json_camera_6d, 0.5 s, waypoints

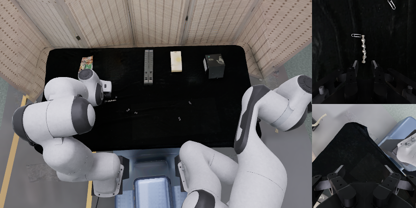R 453 50 880, -1 33 94, -68 69 -25, 85. L -333 -33 1213, 0 33 94, 5 94 -33, 33. Camera 1188, 0 -33 -94
{"right": {"position": [0.453, 0.050, 0.880], "rotation": [0.730, 0.646, -0.223, -0.684, 0.687, -0.248], "gripper": 0.085}, "left": {"position": [-0.333, -0.033, 1.213], "rotation": [0.999, -0.050, 0.021, 0.054, 0.942, -0.331], "gripper": 0.033}}

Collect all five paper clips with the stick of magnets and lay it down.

{"right": {"position": [0.454, 0.050, 0.881], "rotation": [0.730, 0.646, -0.224, -0.683, 0.686, -0.249], "gripper": 0.085}, "left": {"position": [-0.331, -0.026, 1.243], "rotation": [0.998, -0.051, 0.020, 0.055, 0.942, -0.330], "gripper": 0.032}}
